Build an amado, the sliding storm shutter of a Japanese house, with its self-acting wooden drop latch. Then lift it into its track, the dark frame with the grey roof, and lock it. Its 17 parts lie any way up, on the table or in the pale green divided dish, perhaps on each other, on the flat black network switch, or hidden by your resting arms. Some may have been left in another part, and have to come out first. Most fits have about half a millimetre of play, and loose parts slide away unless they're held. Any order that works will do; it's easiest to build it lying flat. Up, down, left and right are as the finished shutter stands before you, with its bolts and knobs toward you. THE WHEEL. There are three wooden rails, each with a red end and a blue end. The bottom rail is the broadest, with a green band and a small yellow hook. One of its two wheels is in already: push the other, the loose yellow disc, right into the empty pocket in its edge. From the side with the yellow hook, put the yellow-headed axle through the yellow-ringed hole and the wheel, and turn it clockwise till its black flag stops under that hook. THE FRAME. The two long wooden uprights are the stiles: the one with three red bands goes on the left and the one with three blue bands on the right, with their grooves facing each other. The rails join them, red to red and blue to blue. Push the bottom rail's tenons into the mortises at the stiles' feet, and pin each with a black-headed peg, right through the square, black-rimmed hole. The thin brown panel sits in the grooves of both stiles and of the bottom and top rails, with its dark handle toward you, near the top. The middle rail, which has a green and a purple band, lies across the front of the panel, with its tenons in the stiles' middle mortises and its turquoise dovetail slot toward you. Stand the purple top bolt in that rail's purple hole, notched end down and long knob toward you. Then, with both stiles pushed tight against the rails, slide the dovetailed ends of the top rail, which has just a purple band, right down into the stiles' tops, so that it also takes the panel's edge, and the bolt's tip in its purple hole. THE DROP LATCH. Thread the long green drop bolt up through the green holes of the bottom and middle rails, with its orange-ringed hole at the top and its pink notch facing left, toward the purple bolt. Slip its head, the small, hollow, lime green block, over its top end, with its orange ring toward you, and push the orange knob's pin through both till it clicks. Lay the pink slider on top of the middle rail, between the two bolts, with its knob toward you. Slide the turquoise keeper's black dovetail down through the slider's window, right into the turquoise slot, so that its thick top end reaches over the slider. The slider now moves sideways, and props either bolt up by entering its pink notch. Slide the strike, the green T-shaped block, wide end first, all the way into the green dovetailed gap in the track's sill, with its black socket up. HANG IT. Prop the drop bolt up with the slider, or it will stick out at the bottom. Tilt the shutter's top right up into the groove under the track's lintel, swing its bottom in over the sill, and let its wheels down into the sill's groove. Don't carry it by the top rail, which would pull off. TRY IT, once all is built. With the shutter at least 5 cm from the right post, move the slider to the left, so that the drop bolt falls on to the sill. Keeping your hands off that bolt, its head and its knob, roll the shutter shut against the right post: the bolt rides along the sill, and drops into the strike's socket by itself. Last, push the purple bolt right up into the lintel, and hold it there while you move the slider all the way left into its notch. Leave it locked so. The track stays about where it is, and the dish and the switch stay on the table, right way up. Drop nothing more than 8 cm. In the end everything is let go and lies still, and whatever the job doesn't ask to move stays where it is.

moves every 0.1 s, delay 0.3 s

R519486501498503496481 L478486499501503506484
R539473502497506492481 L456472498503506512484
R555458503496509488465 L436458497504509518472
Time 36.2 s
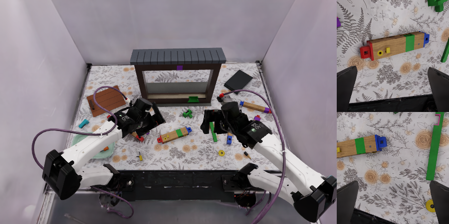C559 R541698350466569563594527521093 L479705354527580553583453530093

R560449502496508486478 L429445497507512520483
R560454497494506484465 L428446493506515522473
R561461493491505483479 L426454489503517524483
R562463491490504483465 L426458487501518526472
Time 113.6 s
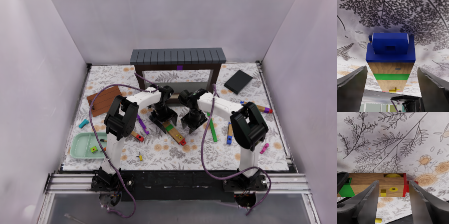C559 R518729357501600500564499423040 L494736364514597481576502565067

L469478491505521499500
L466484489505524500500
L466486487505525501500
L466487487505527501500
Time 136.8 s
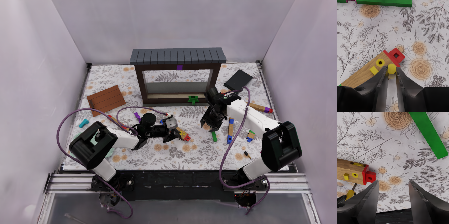C559 R541720356492598520584517448040 L510721349595527517519498402012

hold
hold
L499503499
L499503499
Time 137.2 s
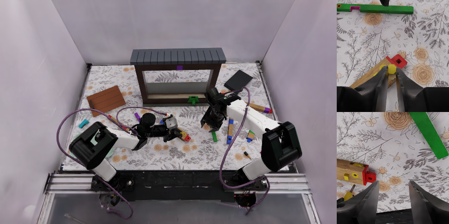C559 R541720356492598520584517448040 L511719350595524518518500402012

L499503499
L498503499
L497504499
L497504500
L498503500
hold
L499501501
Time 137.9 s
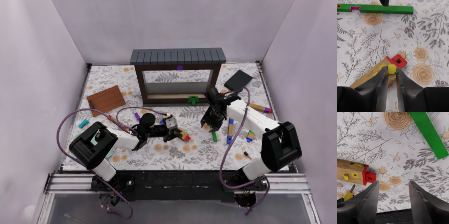C559 R541720356492598520584517448040 L510720349595525518518500402012

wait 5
L500501500
L500502500
L500502500
hold
hold
hold
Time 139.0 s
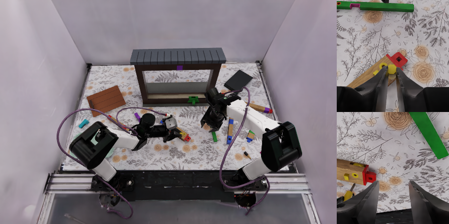C559 R540720356492598520584517448040 L510720349595525518519500402012

L500501499
L500502499
L500502499
L500502499
L500502500
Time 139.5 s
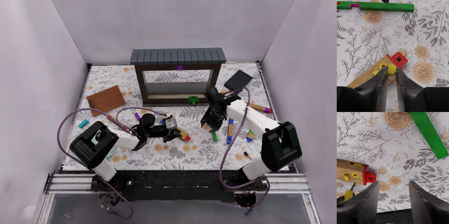C559 R540720356492598520584517448040 L510720349595525518519500402012

L500502499
L500502499
L500502499
L500502499
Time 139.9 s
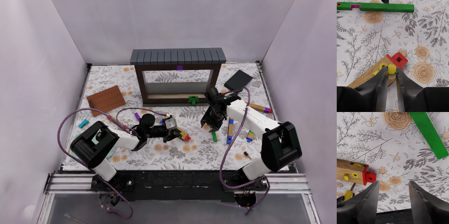C559 R540720356492598520584517448040 L510720349595524518519501402012

L500502499
L500502500
L500502499
L500502500
L500502500
L500502499
L500502500
L500502500
L499502500
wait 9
L500502499
L500503499
L500502499
L500502500
L500502500
L500502500
L500502500
L499502501
L499502501
L499502501
L500502500
L500500500
L500498499
L500496499
L499494499
L499494500
L499495500
L500495501
L500495501
L500494501
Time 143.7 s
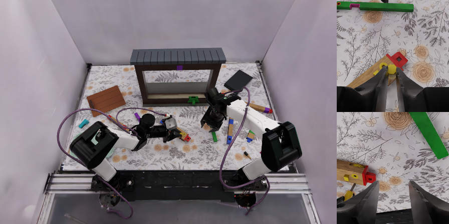C559 R540720356492598520584517448040 L510720349595525518519500402012

L501494501
L501495501
L501495502
L501494503
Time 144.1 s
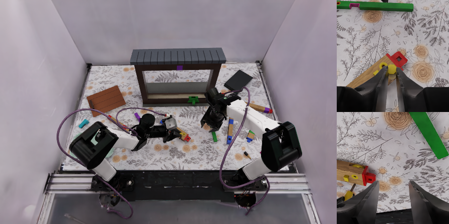C559 R540720356492598520584517448040 L510720349595525518519500402012

L501495502
L502495502
L503492502502501497490
L504489503504501496490
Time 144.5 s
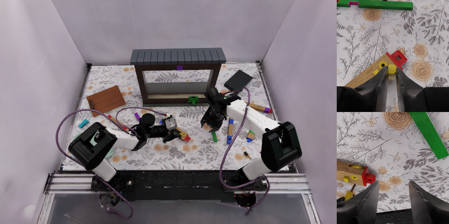C559 R540720356492598520584517448040 L509721349595527518519499402012

L504489504504501496490
L505489502504501496490
L504490502504501496490
L504491502503501497490
L502494502
